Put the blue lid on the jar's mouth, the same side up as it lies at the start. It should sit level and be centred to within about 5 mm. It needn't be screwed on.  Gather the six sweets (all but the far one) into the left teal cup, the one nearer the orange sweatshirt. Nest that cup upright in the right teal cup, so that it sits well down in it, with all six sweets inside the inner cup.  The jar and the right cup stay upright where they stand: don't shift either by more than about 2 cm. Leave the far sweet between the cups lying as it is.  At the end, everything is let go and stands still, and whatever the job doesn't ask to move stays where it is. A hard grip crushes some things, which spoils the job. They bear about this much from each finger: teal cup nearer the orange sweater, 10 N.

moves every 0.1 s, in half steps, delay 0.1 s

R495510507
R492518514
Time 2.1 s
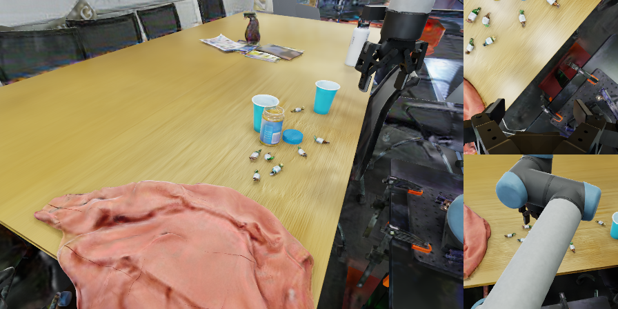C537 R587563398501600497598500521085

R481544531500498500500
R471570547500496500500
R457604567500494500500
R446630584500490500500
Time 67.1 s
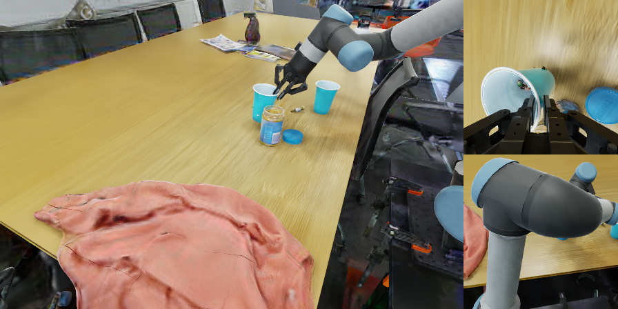C537 R544599472455589513585546473011

R619396576
R643410581500500494500
R656424584500500494500
R665432583498500493500
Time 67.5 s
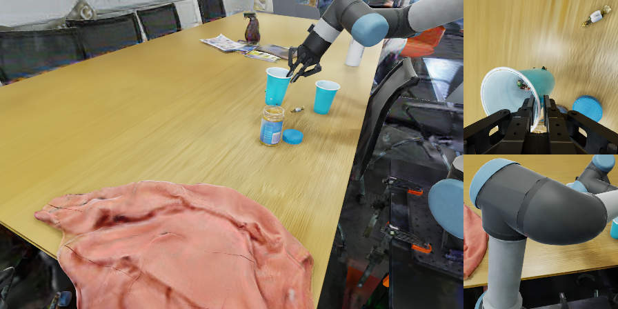C537 R557587480457590513585545473011

R669436584498500493500
R670438583498500495500
R672438583498500495500
R672440583
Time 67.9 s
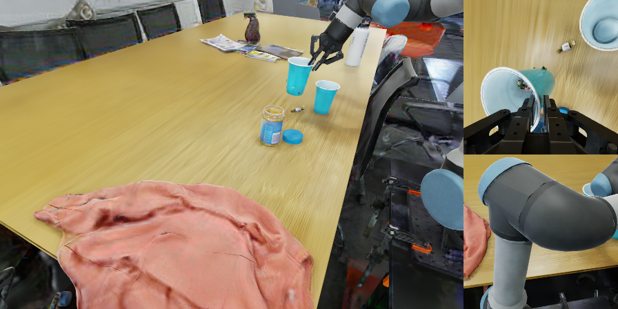C537 R577580491460591512587542473011

R670440583500500496500
R668442582500500496500
R650460573
R632478564500500496500
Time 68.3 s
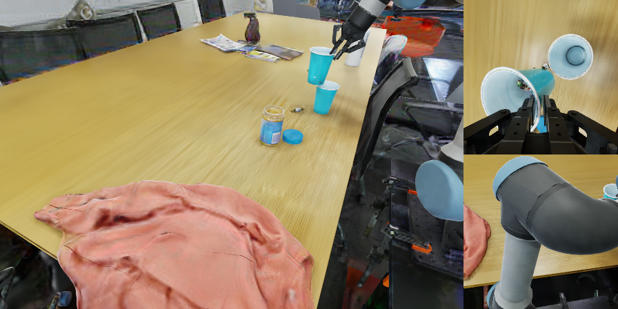C537 R595574499462592512587540473011

R595506547
R565526531
R538528519
R520522510
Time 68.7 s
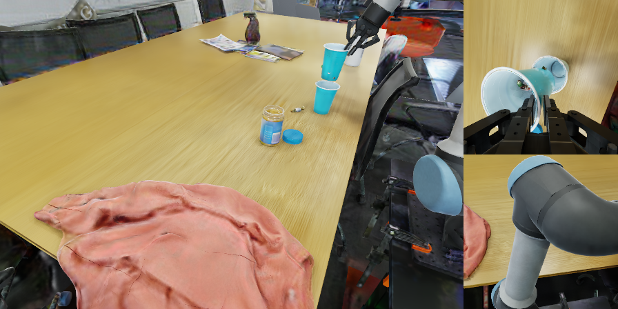C537 R610572507463592512588539473011

R510516506
R506510502
R500500500
hold
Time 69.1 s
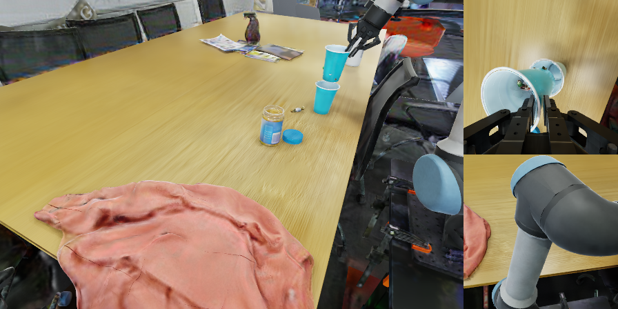C537 R611574508463592512588539473011

hold
R499500497
R499500497
R498498495
R496488494
R495500492500512500500
R492510488500522500500
R490522488500538500500
R488532487500548500500
R487552489500544500500
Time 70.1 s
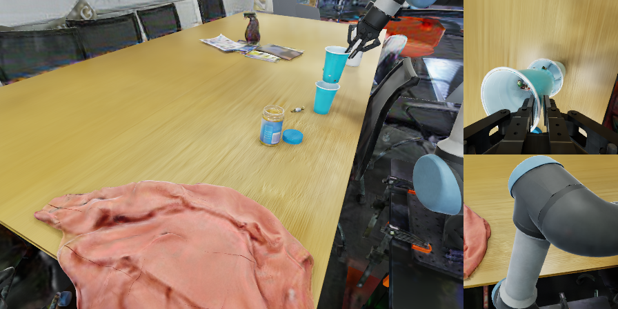C537 R611575507464592515586538466011

R489570489500536500500
R490590492500522500500
R492606493500512500500
R493602495500506500500
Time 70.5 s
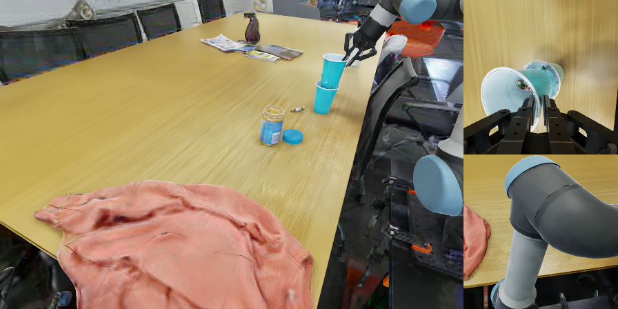C537 R611582506467592520580538453011

R493594495
R495576496
R495562496
R495550496
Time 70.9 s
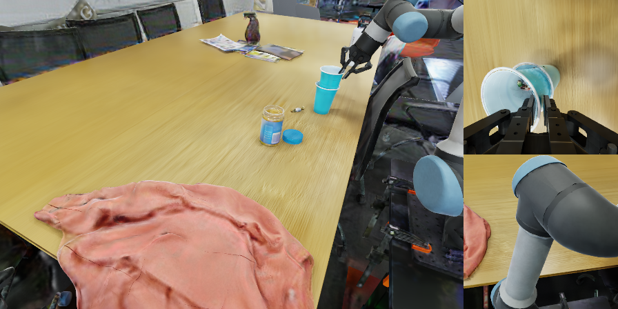C537 R610594506468592521578538451011

R494544498
R494532498
R494522498
R494512498
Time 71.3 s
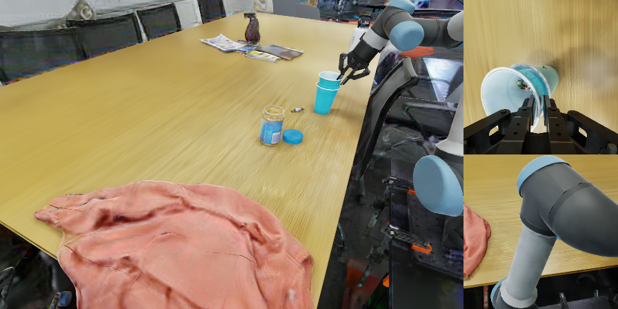C537 R610600506468592521578539451011

R494508498
R494504498
R496502499
hold
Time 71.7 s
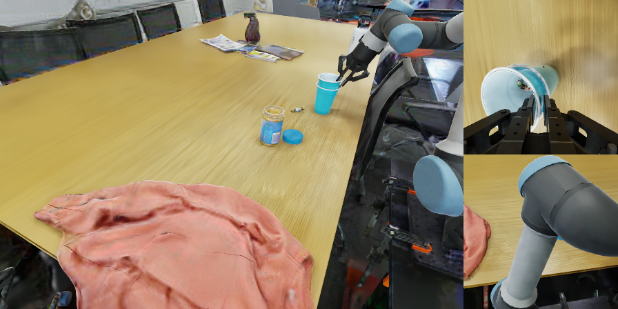C537 R610601505468592521578538451011

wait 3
R501500503
R501504503
R501502503500500500511
R501502503500500500511
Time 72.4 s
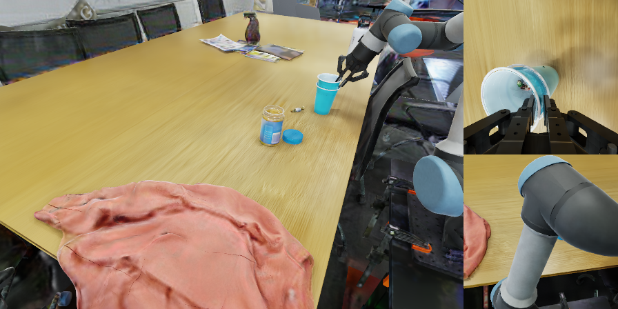C537 R610601505468592521578538451011

R504492501500500500511
R506484500500500500511
R511468498
R517452496
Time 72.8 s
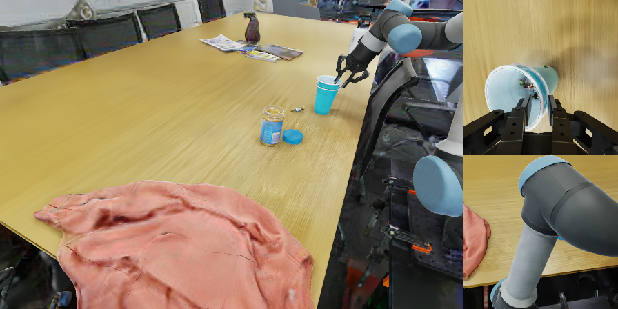C537 R610601505468593520578538451022

R523436492
R528422489
R523422492503494499500
R516422493503490497500
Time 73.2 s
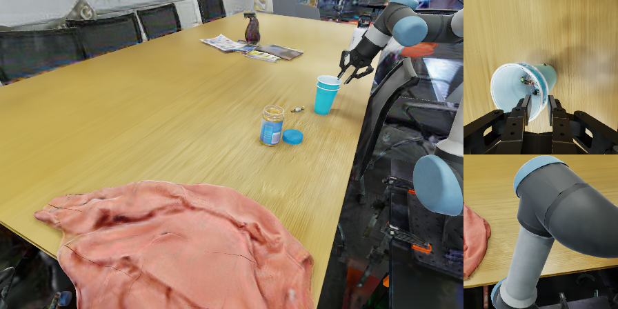C537 R612596504468593519578538451022

R501414487504476495500
R486404482505462491500
R459418461507444488500
R435436441506430483500
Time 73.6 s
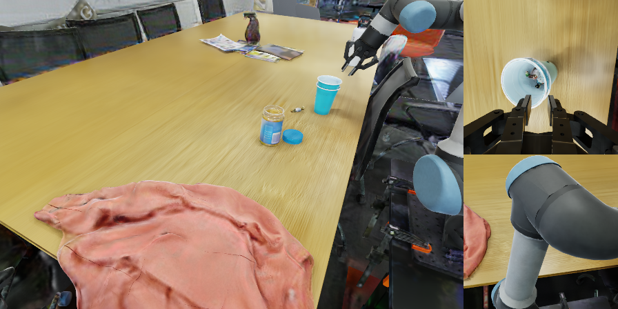C537 R612588502468593518582537456022

R405474414509408478500
R382506395511388472500
R366532382512370468540
R358548373514358465540
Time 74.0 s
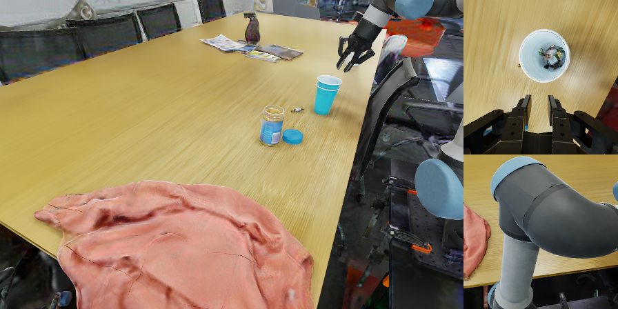C537 R602583493471595509595529491022

R354558367514350465540
R353562364514348463540
R353570364512354464540
R352576366511360466534
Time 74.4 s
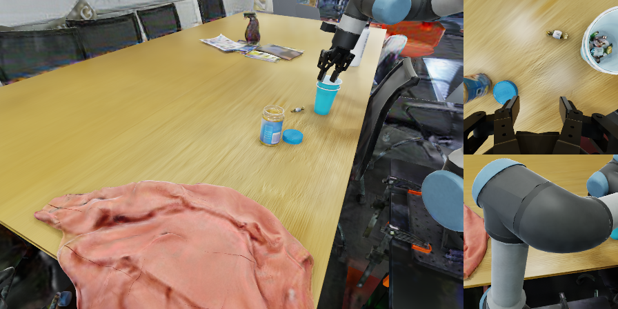C537 R584590478483599501586514550056

R365600377509382471523
R376622388507402475522
R405634414505432482510
R430640437504458491500
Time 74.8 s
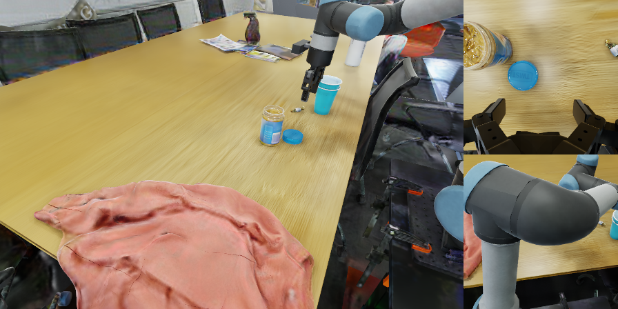C537 R569599464495600499554503584084

R456620459502478494500
R475600475501490498500
R488568487
R494542493
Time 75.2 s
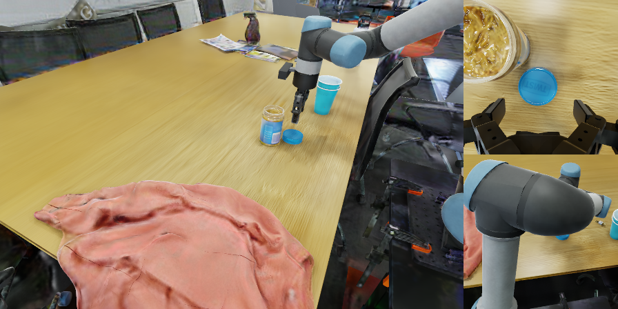C537 R561614457500600500539500592085

R497522497
R498512499
R500506500
hold
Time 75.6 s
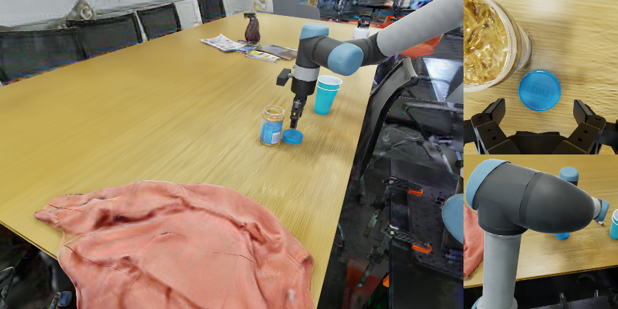C537 R560619456500600500538500592085

hold
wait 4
R500512500
R500522500
R500548500
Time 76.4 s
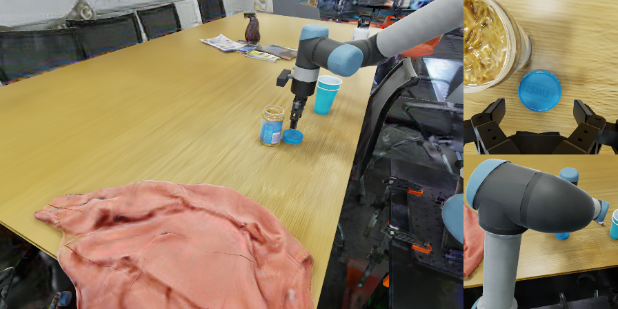C537 R560620456500600500538500592085

R498570499
R498574499
R498572499
R498558499
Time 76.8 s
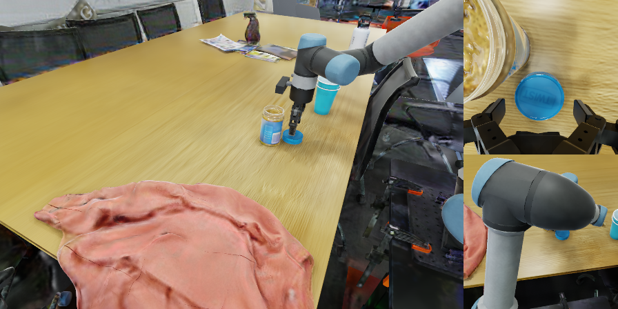C537 R560627456500600500538500592085

R500546500
R500530500
R500518500
R500506500500500500465
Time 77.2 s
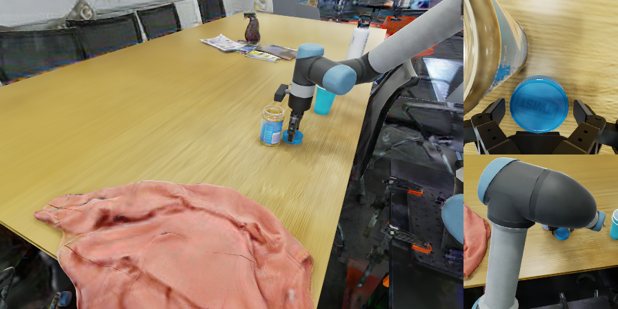C537 R560633456500600500538500592085

R500498500500500500465
R500496500500500500465
R500496500
R500496500500500500479
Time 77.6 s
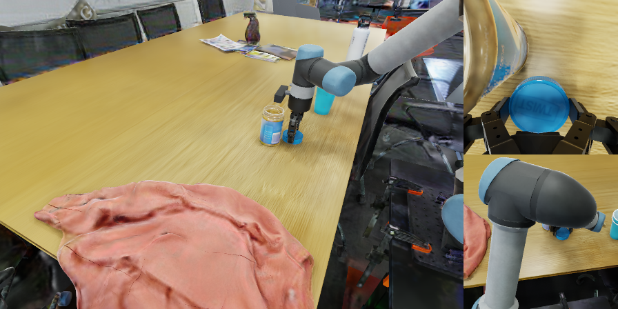C537 R560634456500600500538500592071

R501494498500500500480
R501494498500500500480
R500494500
R500494500
R500494500
R500494500
R500494500
R500494500
R499496502
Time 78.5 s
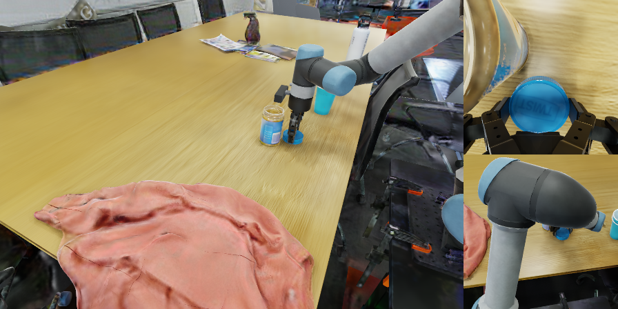C537 R560633456500600500538500592070

hold
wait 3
R499484502500496500490
R499468502500492500490
R502426501500478500490
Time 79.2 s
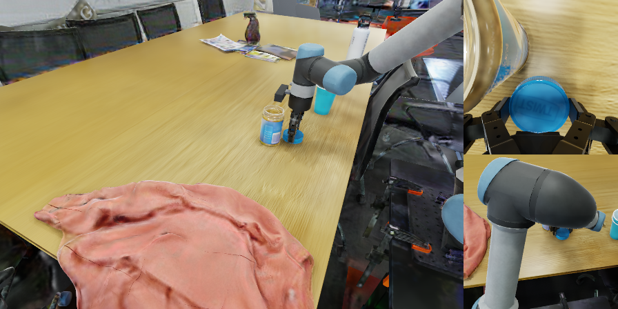C537 R560632456500600500538500593070

R504388501500468500490
R506344500500450500490
R506310500500436500490
R501306498500432500490
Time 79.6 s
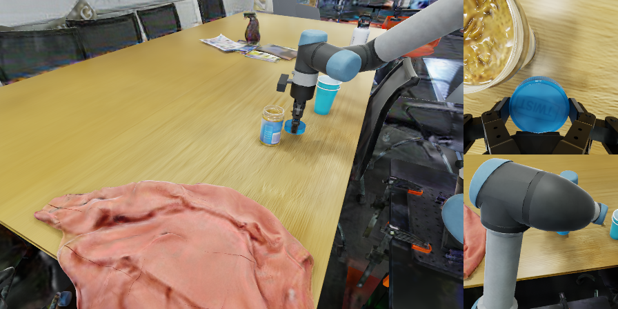C537 R560621456500600500526500597070

R493310495500434500490
R476352491500444500490
R459392484500456500490
R454440485500468500490
